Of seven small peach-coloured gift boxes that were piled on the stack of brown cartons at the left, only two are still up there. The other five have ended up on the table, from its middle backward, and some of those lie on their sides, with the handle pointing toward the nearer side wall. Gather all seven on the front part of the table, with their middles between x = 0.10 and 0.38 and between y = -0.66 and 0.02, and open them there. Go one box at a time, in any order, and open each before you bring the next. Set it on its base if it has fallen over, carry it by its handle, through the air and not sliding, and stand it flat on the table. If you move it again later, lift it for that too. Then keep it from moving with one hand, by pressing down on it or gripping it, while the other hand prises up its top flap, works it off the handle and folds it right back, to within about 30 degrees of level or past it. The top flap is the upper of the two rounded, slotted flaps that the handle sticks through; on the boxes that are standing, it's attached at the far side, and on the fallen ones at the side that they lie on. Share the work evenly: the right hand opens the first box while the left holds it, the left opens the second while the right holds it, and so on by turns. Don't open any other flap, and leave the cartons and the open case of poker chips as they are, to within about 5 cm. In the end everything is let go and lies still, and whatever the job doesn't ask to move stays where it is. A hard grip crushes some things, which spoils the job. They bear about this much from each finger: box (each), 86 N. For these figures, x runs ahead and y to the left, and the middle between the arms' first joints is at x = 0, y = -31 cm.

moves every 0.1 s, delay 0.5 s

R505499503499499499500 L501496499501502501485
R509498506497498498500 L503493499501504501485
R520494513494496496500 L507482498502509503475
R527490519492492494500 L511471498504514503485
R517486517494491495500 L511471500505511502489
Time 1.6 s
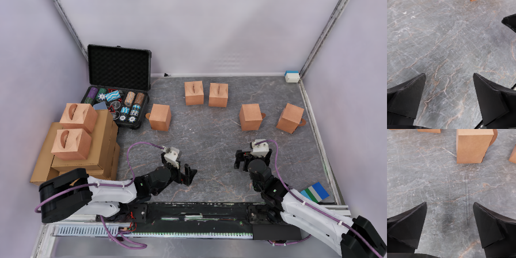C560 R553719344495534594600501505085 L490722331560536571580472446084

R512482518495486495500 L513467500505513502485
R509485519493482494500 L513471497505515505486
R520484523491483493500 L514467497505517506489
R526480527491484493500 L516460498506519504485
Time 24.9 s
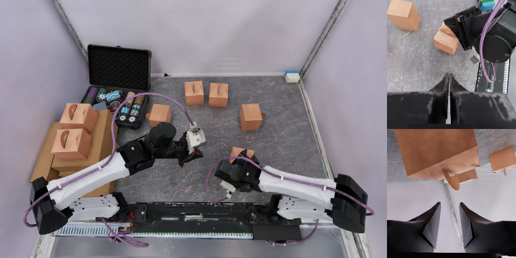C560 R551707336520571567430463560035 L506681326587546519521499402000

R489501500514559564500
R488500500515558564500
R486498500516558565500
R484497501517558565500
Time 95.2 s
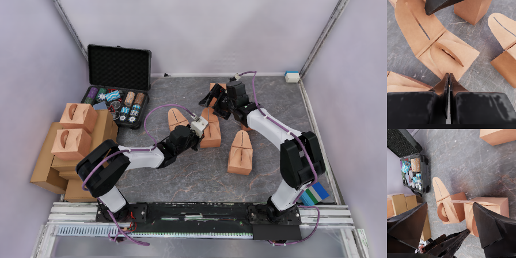C560 R511700391452559565572569491083 L508715364566539564569501428000

R508466503504498500500 L496476494496502503500
R509455500504498500500 L497460496496502502500
R507464495503498499500 L500457499
R505476494502498499500 L505456503501502496500
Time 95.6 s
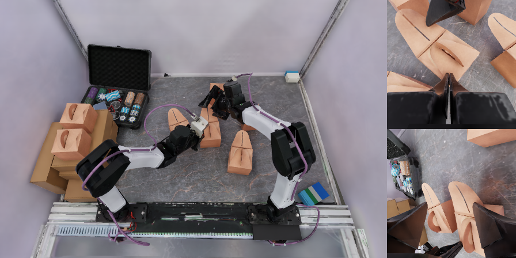C560 R511710396454563562574567487083 L508715364566539564569501428000

R504490494 L512448510506502490500
R503499495 L521432518512502484500
R503499496 L527424524516501480500
R502497497 L529421527518501478500
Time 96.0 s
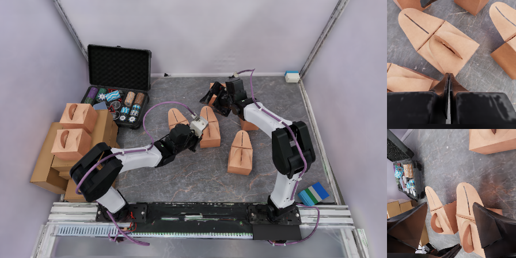C560 R513701398453561564573568489083 L504717360561553559569502427000

R502496498 L529422528518501478500
R502496499 L530423528518501478500
R501495499 L530423528519501478500
R501495500 L531423529519501477500
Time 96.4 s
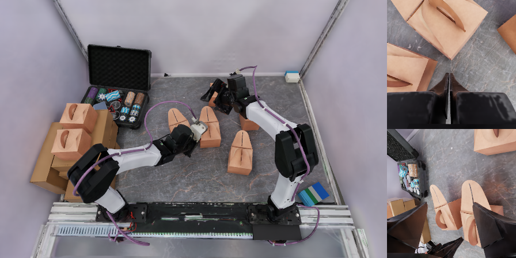C560 R513700397453561564573568489083 L499723355555565553568502427000

R500497500 L529427527518501478500
L525437524516501481500
L518454518512501486500
L513472512509500490500
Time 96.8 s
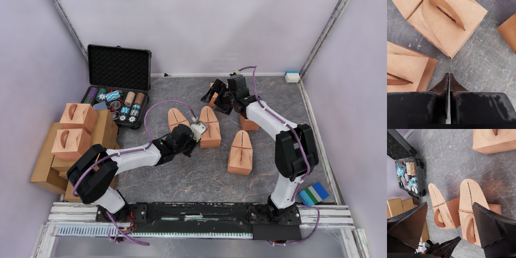C560 R514700396453562563574567490083 L499721355555565552568501427000

L510483509506500493500
L509485508506500494500
L509485509506500494500
L509485509506500493500
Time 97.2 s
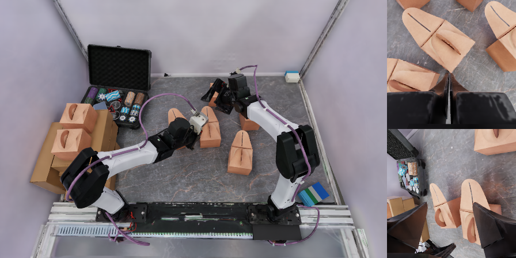C560 R514699396452561564574567491083 L504708359562553557568500427000

L509485509506500493500
L508486508506500494500
L507488507505500495500
L505491506504500496500
L504494504503500497500
L502498503
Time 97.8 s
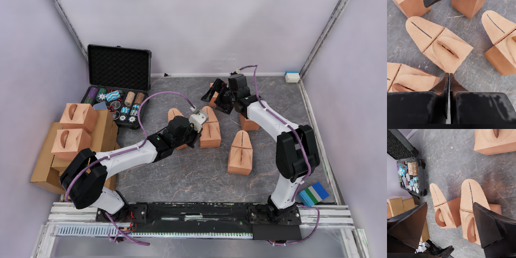C560 R514699396452561564574567491083 L505705360564550558567499426000

hold
L499504500
L499506499
L499506498
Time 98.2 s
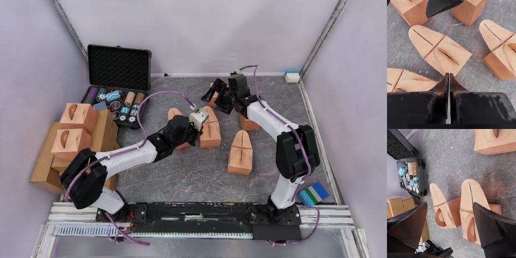C560 R514699396452561564574567491083 L506702362566545560568499426000

L499506498
L499506498
L499506498
L499506498
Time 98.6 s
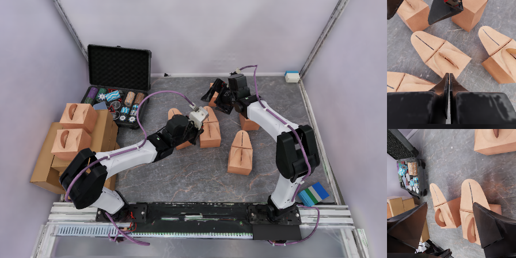C560 R514699396452561564574567491083 L507700362567542561568499426000

L499506498
R498500496501498499500 L493503498498499502500
R495499491502497499500 L488501499498498502500
R490497480506492497500 L475494499497496502500
R487494470509489495500 L462487499497493502500
R487490472509489495500 L467485497498494501500
R484482472513487495500 L464483495497494501500
R484481473514487495500 L462487494495494502500
R484488467514486493500 L455491495493493504500
R482489463514485492500 L451486495494492503500
